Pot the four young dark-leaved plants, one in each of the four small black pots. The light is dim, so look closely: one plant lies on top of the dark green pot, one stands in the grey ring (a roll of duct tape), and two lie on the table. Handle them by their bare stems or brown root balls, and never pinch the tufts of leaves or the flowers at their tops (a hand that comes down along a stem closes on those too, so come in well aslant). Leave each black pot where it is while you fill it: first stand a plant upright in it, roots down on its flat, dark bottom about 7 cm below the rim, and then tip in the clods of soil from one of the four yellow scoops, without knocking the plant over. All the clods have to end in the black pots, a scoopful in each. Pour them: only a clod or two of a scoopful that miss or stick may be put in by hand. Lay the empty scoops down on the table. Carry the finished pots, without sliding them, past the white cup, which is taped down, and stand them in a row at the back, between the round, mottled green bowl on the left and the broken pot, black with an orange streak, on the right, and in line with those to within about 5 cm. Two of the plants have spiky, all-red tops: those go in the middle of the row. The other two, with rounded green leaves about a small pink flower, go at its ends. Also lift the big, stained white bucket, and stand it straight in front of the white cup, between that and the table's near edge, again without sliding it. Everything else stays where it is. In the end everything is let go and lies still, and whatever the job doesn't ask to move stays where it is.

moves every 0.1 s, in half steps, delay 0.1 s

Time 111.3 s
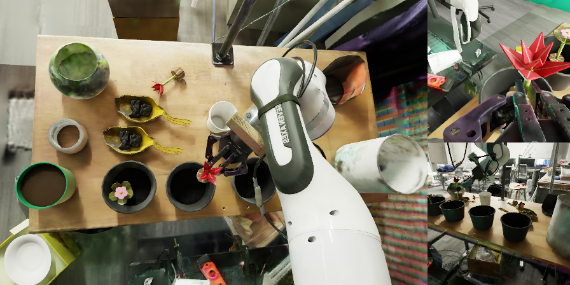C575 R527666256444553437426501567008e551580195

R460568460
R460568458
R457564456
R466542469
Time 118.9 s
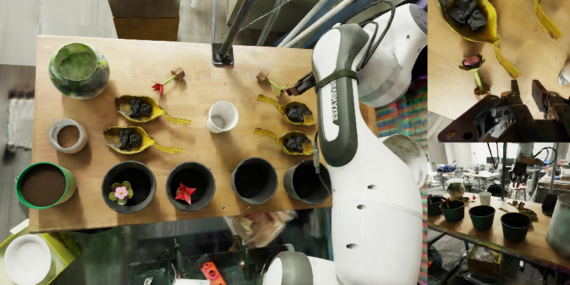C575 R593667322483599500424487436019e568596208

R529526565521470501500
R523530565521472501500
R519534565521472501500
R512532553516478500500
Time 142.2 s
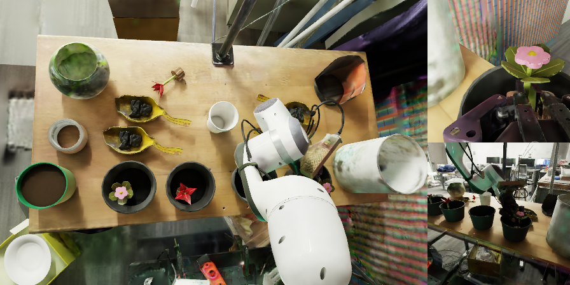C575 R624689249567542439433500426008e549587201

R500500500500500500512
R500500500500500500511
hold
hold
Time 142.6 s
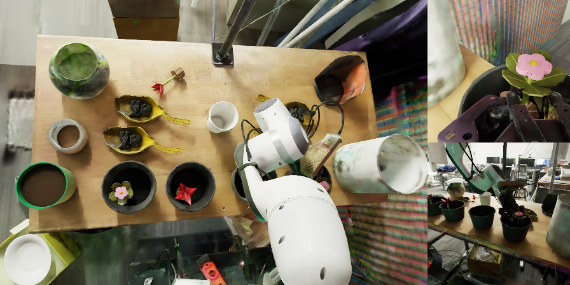C575 R624689249567542439433500426020e549587201

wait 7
R490494510
R478486519
R461476536
R447468547
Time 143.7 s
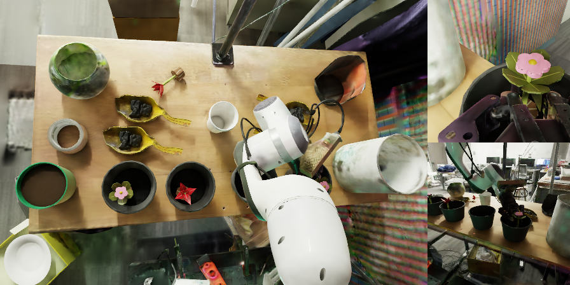C575 R623688250567542439432500426019e548587201

R437464555500500500500
R434464560502502500500
R431468557510506500500
R430472553518510500500
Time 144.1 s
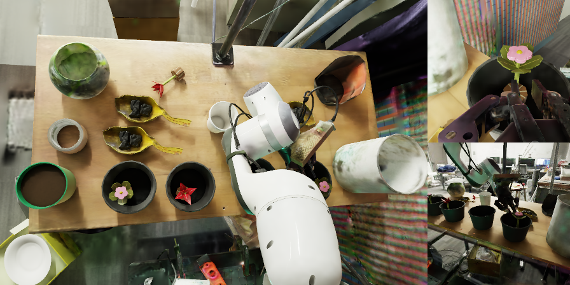C575 R613683258566544439432502427019e546587202

R429476549526516498500
R426476546532520497500
R423476542534524498500
R421476541536524498500
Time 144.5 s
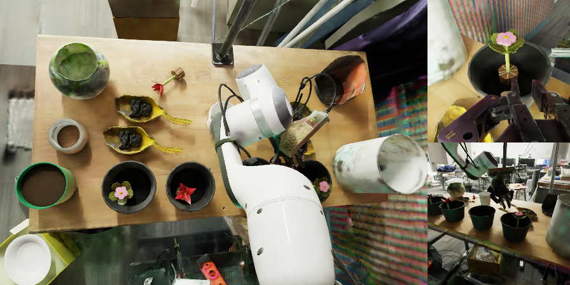C575 R601679265562552441427510433019e543588202

R419474541538524497500
R419472539538524497500
R418470537540524497500
R418468537541526499500
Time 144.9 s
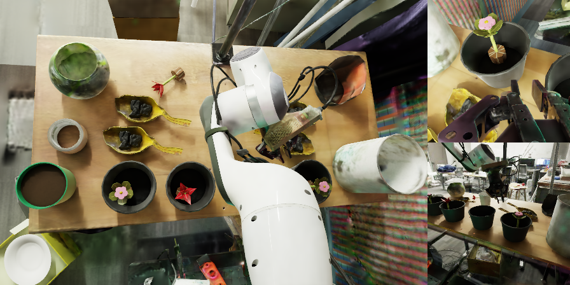C575 R589676272555563445419522445019e542587201

R418468535541526499500
R418470537541526499500
R420474537541524499500
R419480541541524499500
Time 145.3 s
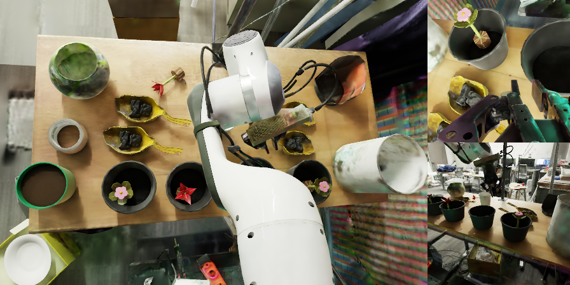C575 R576672278548573451413531461019e540585198

R420484543543524498500
R420488545543524498500
R420490545543524500500
R418490545543524500500
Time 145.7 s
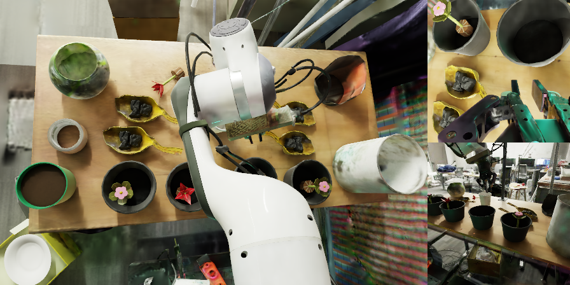C575 R563669284543581461410538479019e539583195

R418492545543524500500
R418494545543524500500
R418498543543524500500
R419500541543524500500
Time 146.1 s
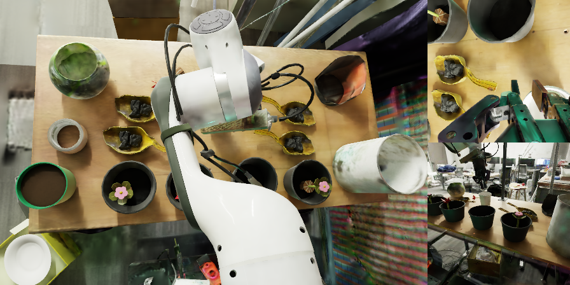C575 R550668291539588473408540498019e537581193

R419504539543524500500
R420506537543524500500
R420510535541524501500
R421512532541524501500
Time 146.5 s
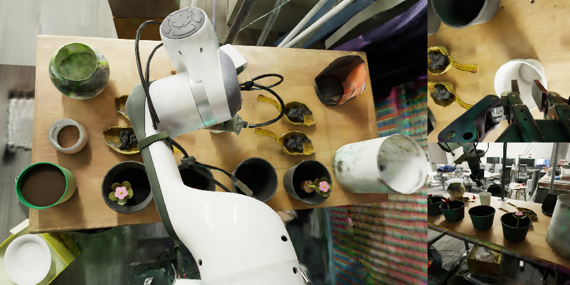C575 R536668299537592488409539517019e534580191

R424514534541524501500
R426516535543524498500
R428518537543522498500
R429520539542522497500
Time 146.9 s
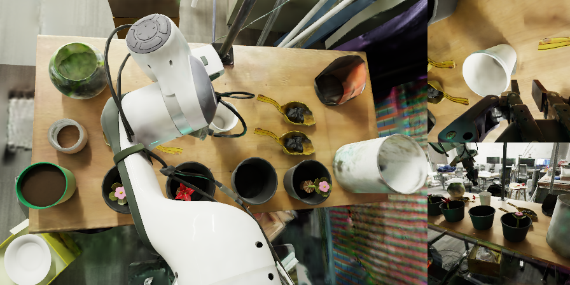C575 R523669304535594502412532536019e530581190

R429522541542522497500
R430524545544522496500
R431526547544522496500
R433526548544522494500
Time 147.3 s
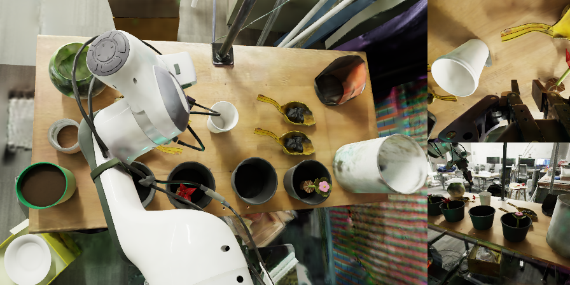C575 R509671310535592516418522552019e526582189

R433526550542522495500
R432522554542522495500
R453514548532516495500
R460516550530514495500
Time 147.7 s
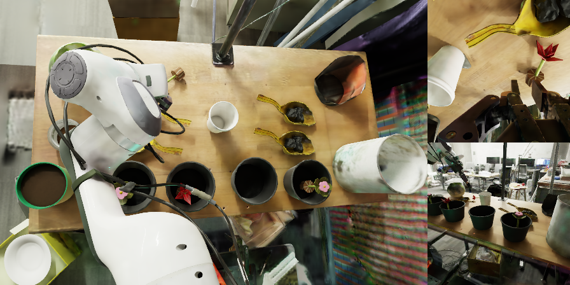C575 R498675314538588528425512565019e519586189

R466516551529512493500
R471516552529510493500
R479514542521506493500
R490518539517502494500
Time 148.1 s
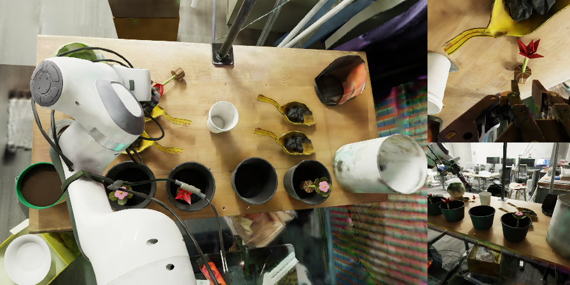C575 R492677319541584535430504572019e515590190

R500518537513500495500
R508516535511500495500
R510516533509498496500
R507516531509498496500
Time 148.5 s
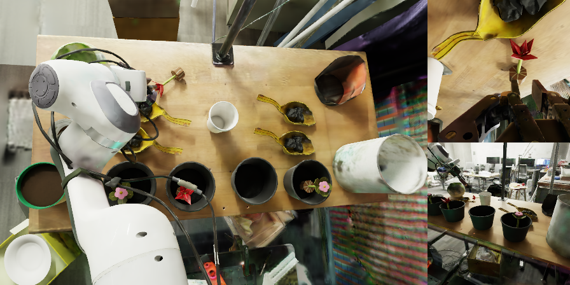C575 R491680321542583537432502573019e512594192

R507516529509498496500
R507516529507498496500
R506516527507498496500
R506512525507496496500
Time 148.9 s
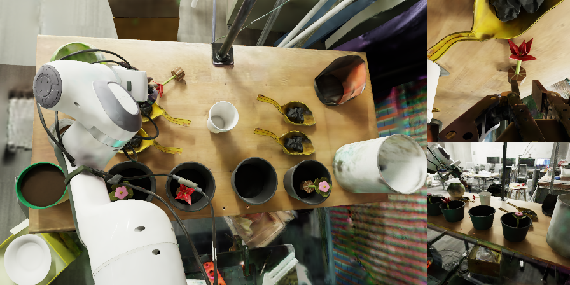C575 R492683323543582538433501574019e512595193

R505506521507496496500
R504502519505496497500
R504500518505496497500
R504500518505496497500
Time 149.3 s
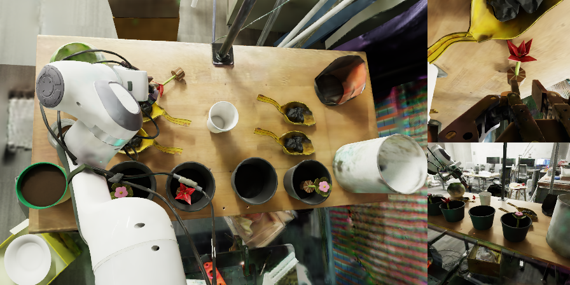C575 R492684324543582538433501574019e511596194

R504500516505496497500
R503502514505498497500
R502502510
R501500506
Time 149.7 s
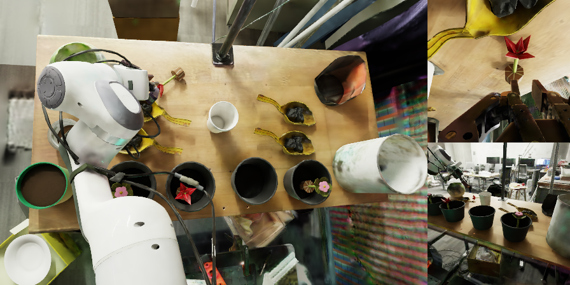C575 R492684325543581540432500573019e511597194

hold
hold
hold
hold
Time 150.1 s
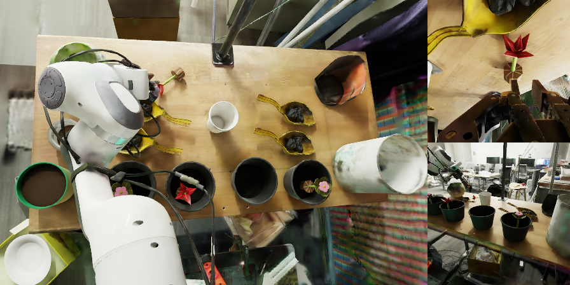C575 R493684326544580541432500573019e511597194

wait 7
R501502496
R501502496
R501502496
R502502498
R502502498
R509512502498500498509
R514522507498500498509
R525540519498502500506
R531554528
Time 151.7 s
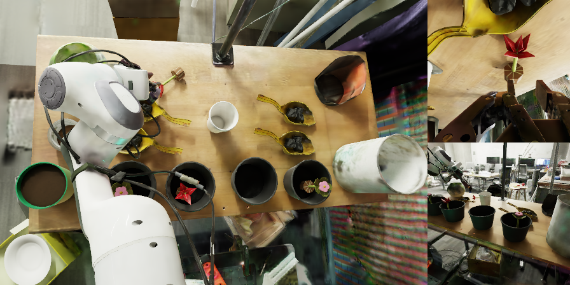C575 R493685326544580541432500574028e511598195

R536566539
R535572545500502502500
R519552539
R513548538
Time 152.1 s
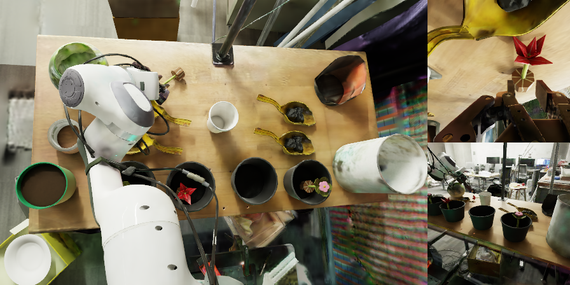C575 R500693329546579539433502575028e511602198

R507542537501500506500
R504536534501500506500
R504534534502500508500
R503532532502500508500
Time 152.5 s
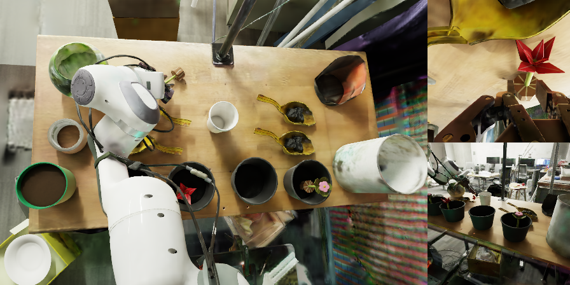C575 R503699332547579539434502575028e511606201

R500530529500500508500
R498526525499500506500
R495524524499500506500
R495522522499500506500
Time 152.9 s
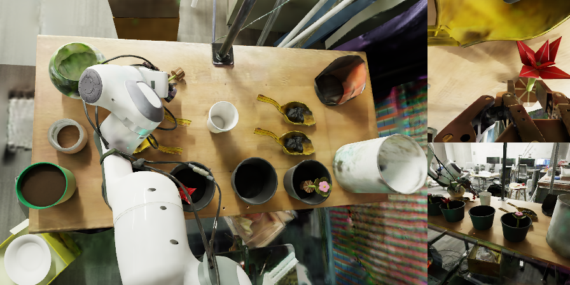C575 R506703334548579539434502575028e512609203

R495522522499500506500
R497524521500500508500
R494520520500498508500
R492516518500498508500
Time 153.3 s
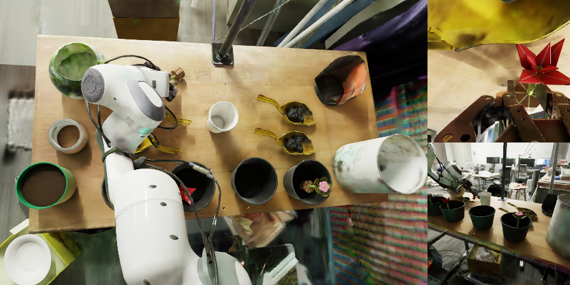C575 R507705336548579539435502576028e512611204

R491510514500498508500
R489508513499500506500
R489506513499500506500
R488508511499500506500
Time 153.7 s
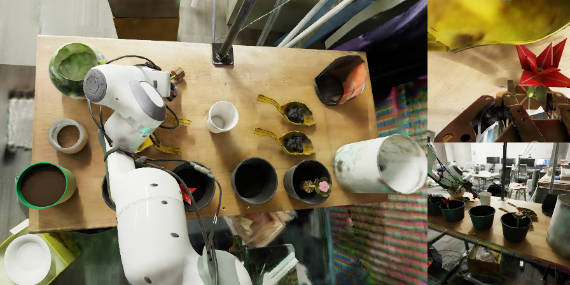C575 R507705336547579540434502575028e512612205

R492508510497500507500
R495506507
R497504505
hold
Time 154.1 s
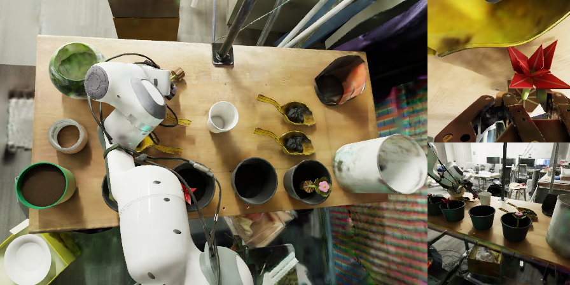C575 R506706338545580539435499576028e513613206

hold
R499498496
R501498494
R503498495
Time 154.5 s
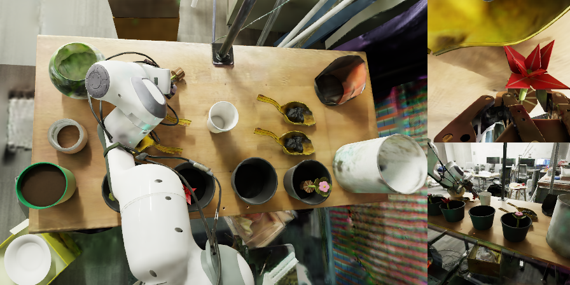C575 R505707338544580539434500575028e513614206

R503498495
R503498495
R503498495
R501498496
R501498496
R499498496
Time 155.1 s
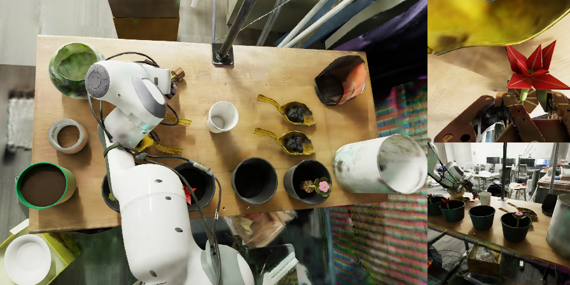C575 R505707338545580539434500575028e513614206

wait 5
R502498500
R504498499
R504498499502500500472
R502498500502500500472
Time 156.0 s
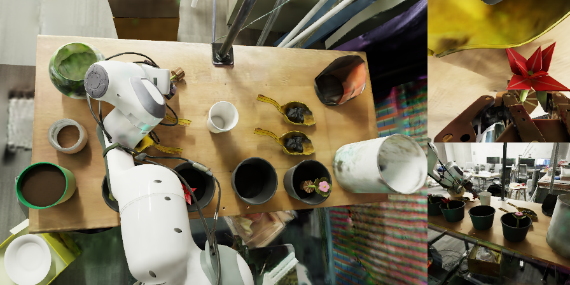C575 R505707338545580539434500575026e513614206

R502498500502500500476
R502498500502500500486
R502498500502500500492
R502498500502500500492
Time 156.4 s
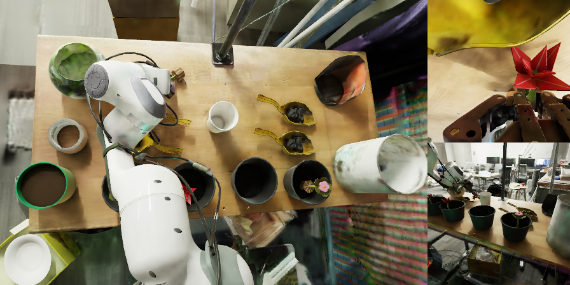C575 R505707338545580539434500575008e513614206

R502498500500500500492
hold
hold
hold
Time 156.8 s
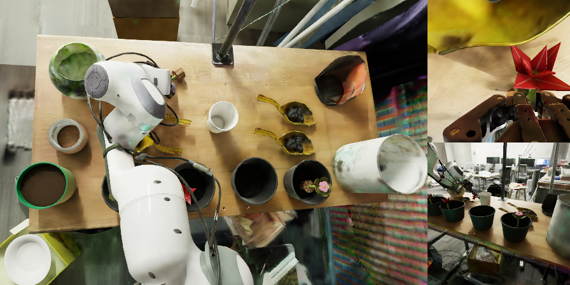C575 R506706338545580539434501575008e513613206

hold
R498486500
R498470500
R502444498498496500492
R506424490496494499492
R518416471485486495492
R529416454475478491492
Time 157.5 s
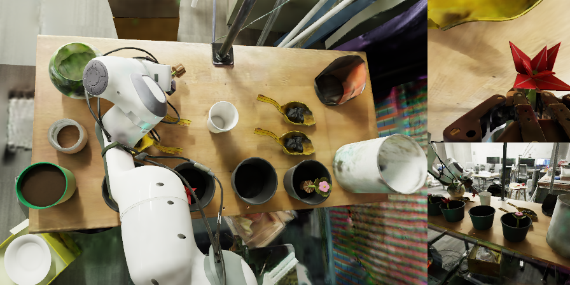C575 R505699338544581540433499574008e514609204

R537422438467470489492
R539430428460466489492
R539436421457462489492
R539438421457460489492
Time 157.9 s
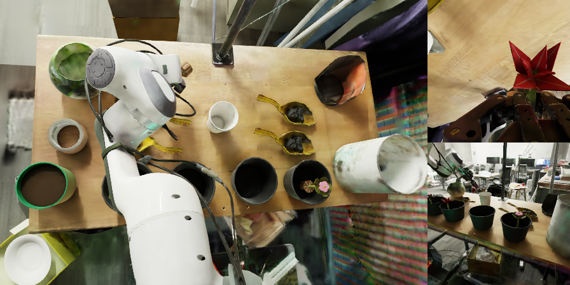C575 R511687332543583534425513564008e518598200

R540438425457458489492
R543436427457458489492
R543438429457458489492
R542438431457458489492
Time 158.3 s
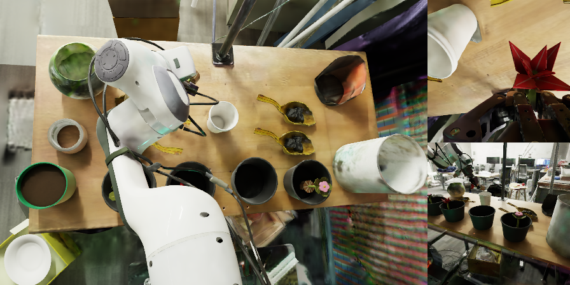C575 R517678322542587525415528545008e524588195

R542442431457458489492
R542446433459458489492
R543452435459460491492
R545456436459460489492
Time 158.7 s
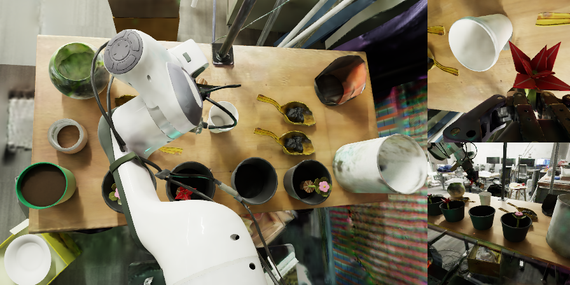C575 R522670312543589515410540520008e529582190

R547460436459460489492
R547464438459458489492
R545470438460458489492
R546472440461458490492
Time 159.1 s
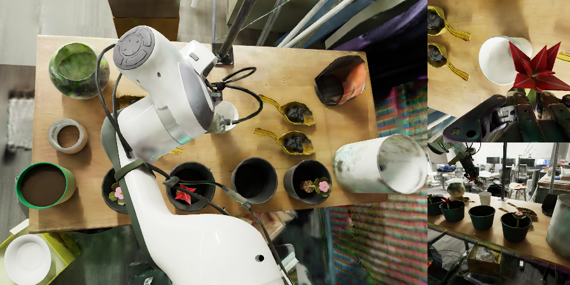C575 R529665302545589505411545493008e533577186

R548476440460460489492
R548478440460460489492
R548480442460460489492
R547482444461460490492
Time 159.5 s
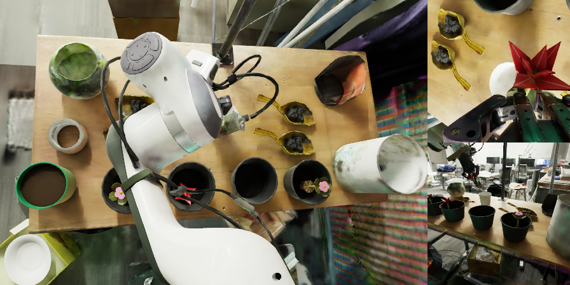C575 R535662292550587496418546467008e535574183

R547484444461460490492
R549486444461460490492
R549490444460460489492
R549492444460460489492
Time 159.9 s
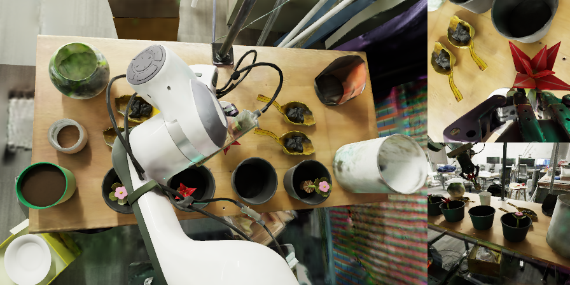C575 R541662283555583489429540442008e537572180

R547494444460460489492
R547494446463460490492
R549494446463460490492
R549496446463460490492
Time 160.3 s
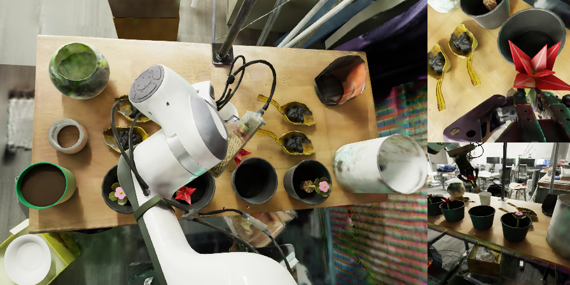C575 R548663274562577484444529422008e539570176

R549496446463460490492
R544496451465464492492
R537494463473472492492
R533492472478476493492
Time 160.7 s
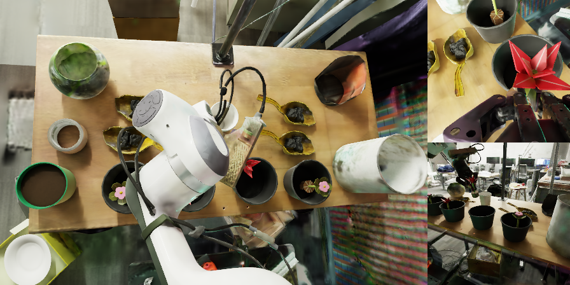C575 R554665265568571483461515409008e541567173

R528490479482480494492
R525488484485482495492
R522488489487484495492
R519486496491488496492
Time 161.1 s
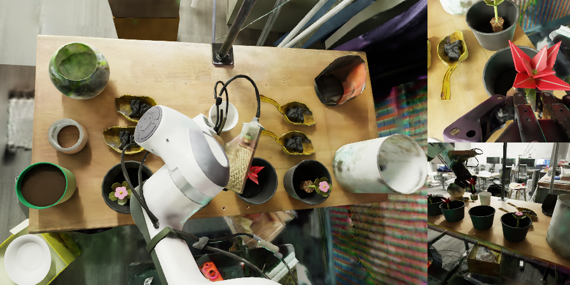C575 R557666260572567482470507405008e543566170

R518486498493490495492
R516486498493490495492
R516488498491488496492
R515486503493490497492
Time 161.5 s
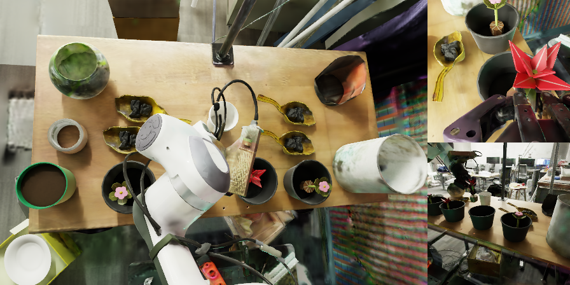C575 R559667257574566483475502403008e543565169

R512484508498494498492
R509484512
R507482515
R506484517
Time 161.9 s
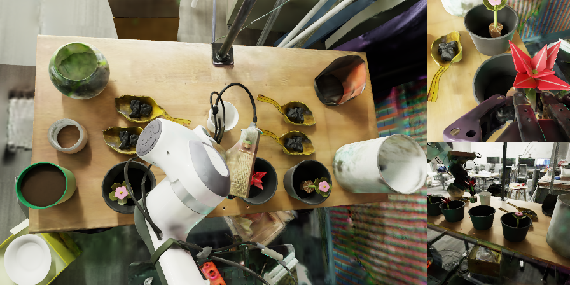C575 R560667255574565483478500403008e544565168

R506484517
R504486516
R501490514
R498494511
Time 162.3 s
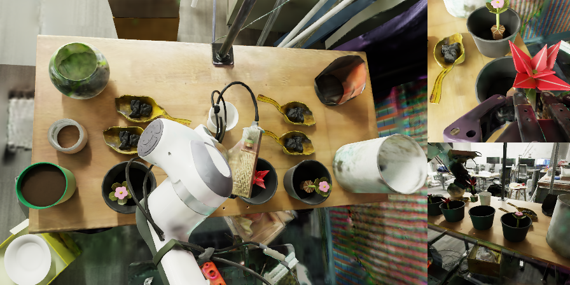C575 R561665256575565484479500402008e545565167

R498498509
R499500504
hold
hold
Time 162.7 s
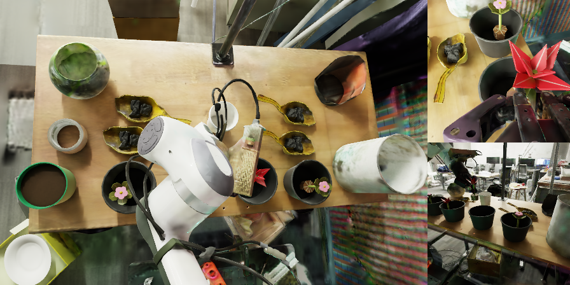C575 R560665257574565485479501402008e545565167

hold
hold
hold
hold
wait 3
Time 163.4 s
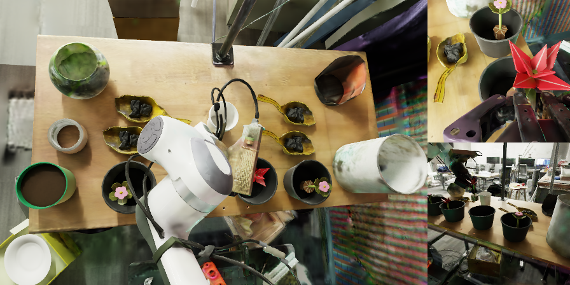C575 R560665257575565484479501402008e544565168

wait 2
R508510498
R516520496
R529540493
R541556491
R551572490
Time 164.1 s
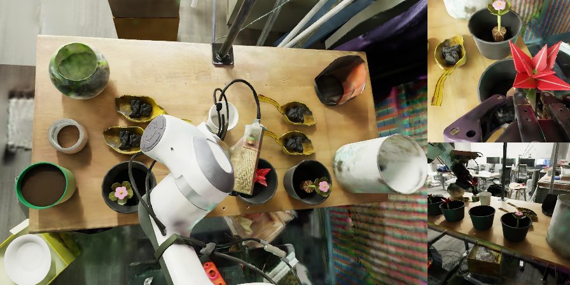C575 R563667257575564483478500402008e544565169

R555580489
R555582488
R552580486
R536558488
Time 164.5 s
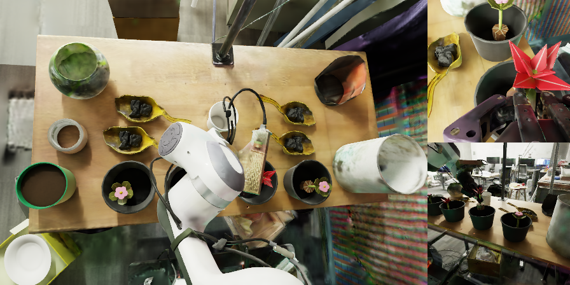C575 R571676256575563482478498402008e545566172

R530554489
R524548490505498503493
R521546493507498503493
R519546492507500503492
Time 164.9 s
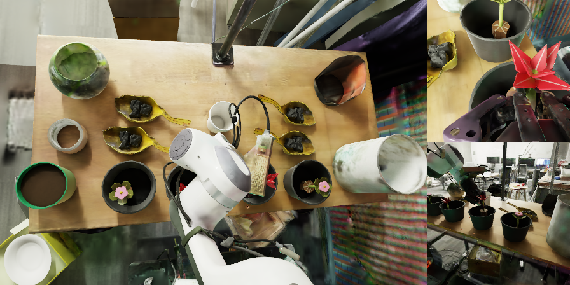C575 R576683255576563482479498402008e545567174

R515544493507500503492
R511540493507500503493
R507534496507500503493
R505532497507500503493
